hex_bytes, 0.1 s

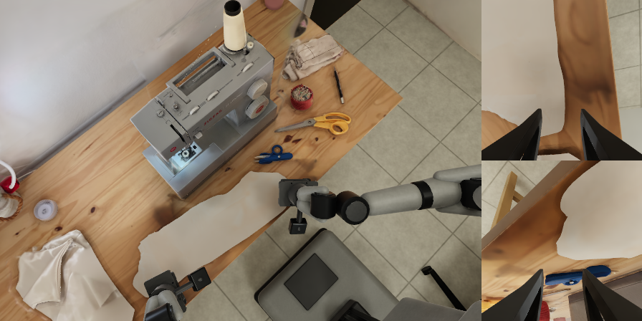R 141 909 189, -11 90 42, -99 -10 -4, 35. L -180 894 -84, -6 99 11, 44 12 -89, 35. Camera 962, 0 96 28, 100 0 0

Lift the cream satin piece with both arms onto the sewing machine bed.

800800800800800800A3B7D77F082080480880FA3B
